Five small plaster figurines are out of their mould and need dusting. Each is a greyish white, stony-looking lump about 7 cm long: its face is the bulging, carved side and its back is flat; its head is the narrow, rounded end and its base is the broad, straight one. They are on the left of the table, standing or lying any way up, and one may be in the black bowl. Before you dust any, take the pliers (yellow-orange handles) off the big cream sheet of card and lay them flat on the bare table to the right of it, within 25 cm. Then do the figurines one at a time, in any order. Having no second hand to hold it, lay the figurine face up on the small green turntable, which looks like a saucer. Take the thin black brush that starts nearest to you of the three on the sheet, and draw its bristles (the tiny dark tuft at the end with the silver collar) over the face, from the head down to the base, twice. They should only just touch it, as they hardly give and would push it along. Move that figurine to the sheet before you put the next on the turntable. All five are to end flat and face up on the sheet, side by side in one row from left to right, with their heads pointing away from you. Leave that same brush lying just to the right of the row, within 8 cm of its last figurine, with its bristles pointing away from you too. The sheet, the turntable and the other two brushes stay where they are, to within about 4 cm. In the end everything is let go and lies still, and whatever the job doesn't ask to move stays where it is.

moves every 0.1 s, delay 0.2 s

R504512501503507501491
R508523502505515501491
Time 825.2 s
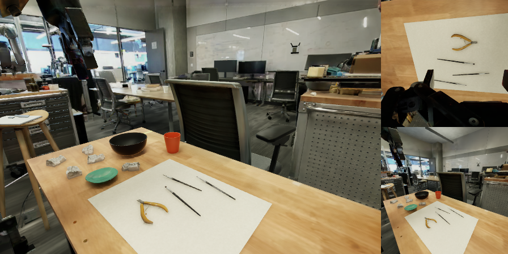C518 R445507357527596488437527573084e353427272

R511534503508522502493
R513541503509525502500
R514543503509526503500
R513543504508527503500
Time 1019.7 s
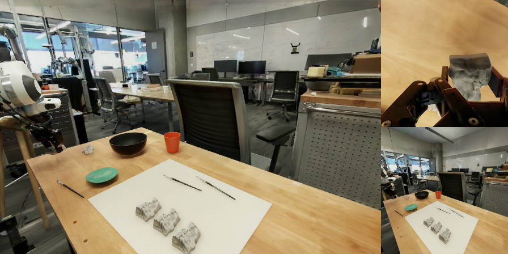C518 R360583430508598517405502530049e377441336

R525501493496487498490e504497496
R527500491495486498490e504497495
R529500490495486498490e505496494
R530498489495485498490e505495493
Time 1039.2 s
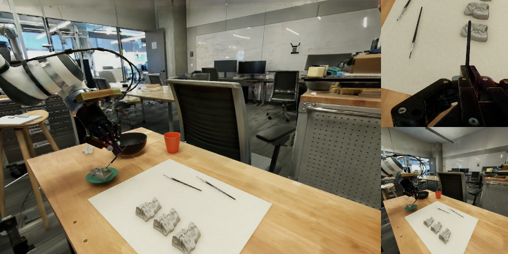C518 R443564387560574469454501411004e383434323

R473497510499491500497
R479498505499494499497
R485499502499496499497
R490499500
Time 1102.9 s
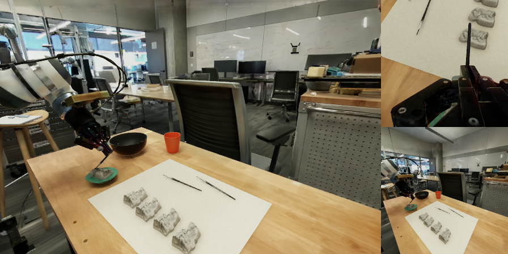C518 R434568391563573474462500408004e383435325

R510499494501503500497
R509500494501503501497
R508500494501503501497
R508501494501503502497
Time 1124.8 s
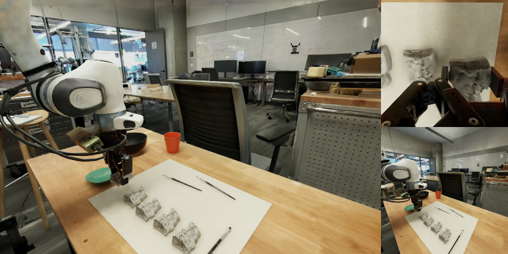C518 R443586380500600500425500567050e397434318

R500503502
R500501502
hold
R501499501
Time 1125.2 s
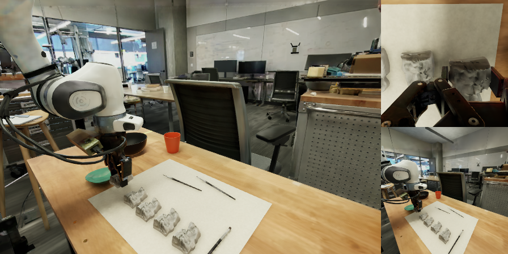C518 R442588380499600500426500567050e397435319

hold
hold
hold
R500510500
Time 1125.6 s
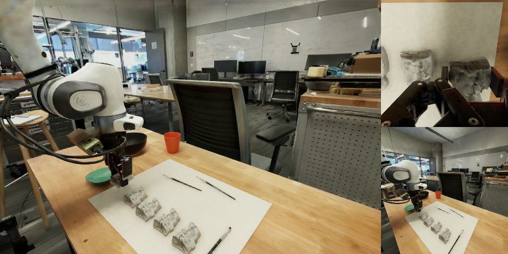C518 R443588380500600500426500567050e398436320

R500520500
R500524500
R500524500
R500519501
R501512502
R501507503
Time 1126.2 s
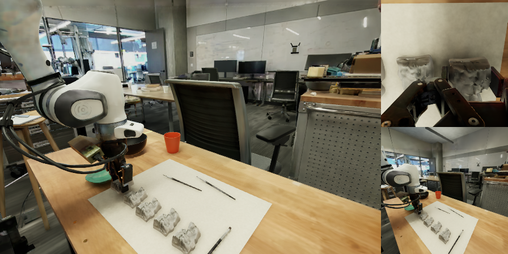C518 R442593380500600500426500567050e400438323

R500503503
R500501502
hold
hold
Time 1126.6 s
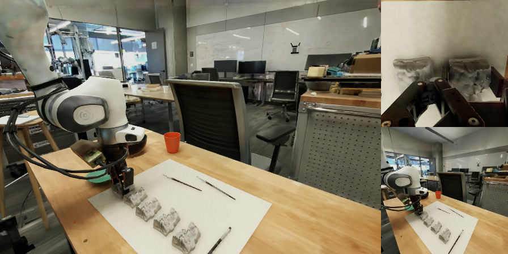C518 R443596380500600500426500567050e401439325

hold
R499501501500499500514
R499501501500499500510
R499501500500499500510
hold
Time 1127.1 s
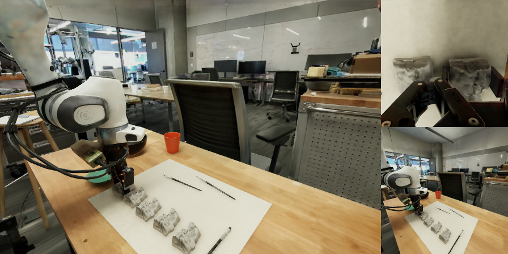C518 R443596380500600500426500567056e401439325

R500486500
R500472500
R502459497
R502449492
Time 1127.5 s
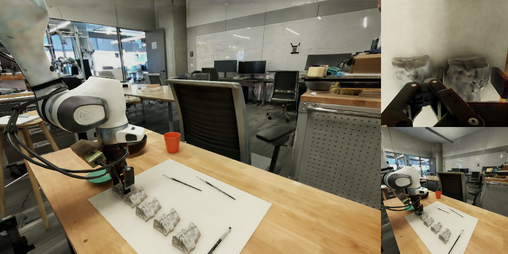C518 R443595381500600501426500567060e400438323

R505444485
R509444479
R512446473
R513449470
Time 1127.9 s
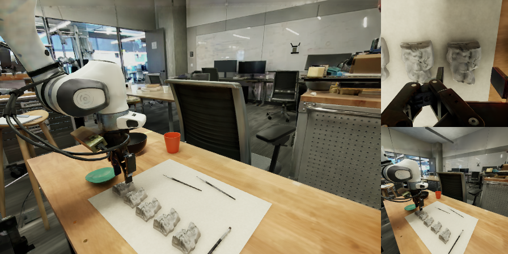C518 R446582382501600502426499567060e396434317

R512451469
R512452469
R511452470
R512452470
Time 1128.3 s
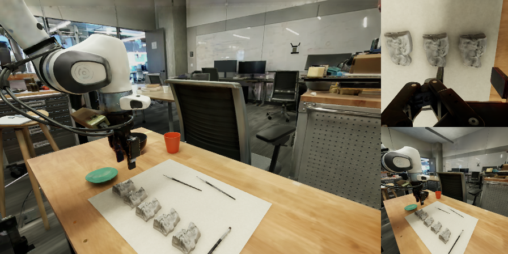C518 R450571379500600502426499567060e392430309

R508464475
R504476480
R501488484
R499495486497499500500
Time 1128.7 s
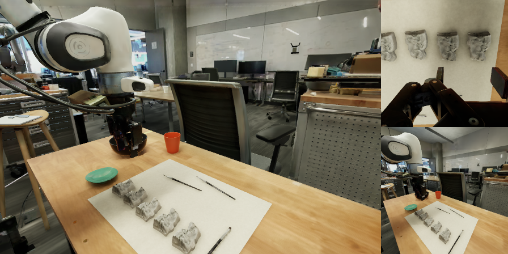C518 R454559374500600503426498567060e387427301

R499497489
R499498492
R499498495
R499498498
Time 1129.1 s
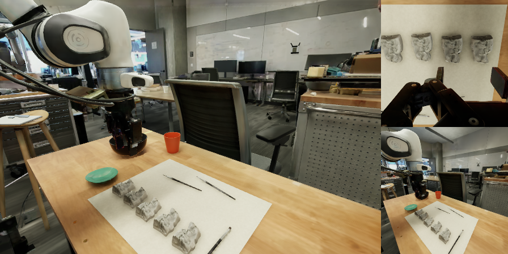C518 R454558371500600500425500566060e386426299

hold
hold
hold
hold
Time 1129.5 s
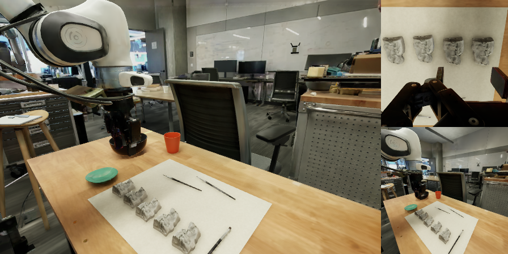C518 R454557370500600500425500566060e386426298

hold
hold
hold
hold
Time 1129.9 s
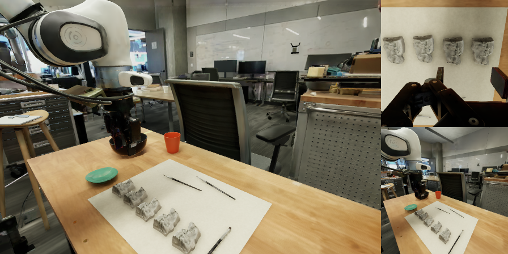C518 R454557370500600500425500566060e385426298

hold
hold
hold
hold
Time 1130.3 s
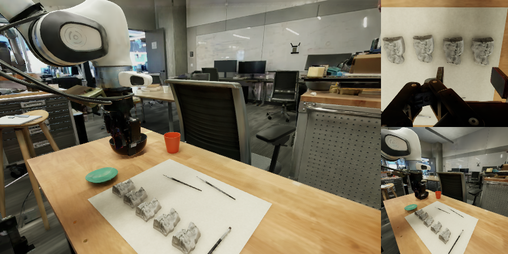C518 R454557370500600500425500566060e385426298

hold
hold
hold
hold
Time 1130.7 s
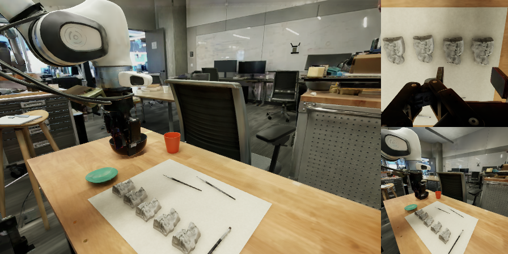C518 R454557370500600500425500567060e385426298

done
